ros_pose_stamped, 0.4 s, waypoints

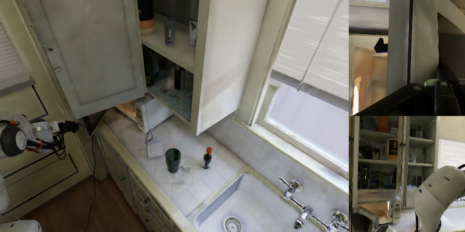R 626 408 120, 89 -19 -40, 20 98 -2, 0. Camera 107 -622 1098, 63 39 -68, 53 -85 0
pose: {position: {x: 0.6258, y: 0.4084, z: 0.1205}, orientation: {x: 0.081, y: 0.834, z: -0.062, w: 0.542}}
gripper: {position: 0.0003}

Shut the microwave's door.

pose: {position: {x: 0.6564, y: 0.3436, z: 0.1178}, orientation: {x: 0.102, y: 0.815, z: -0.073, w: 0.566}}
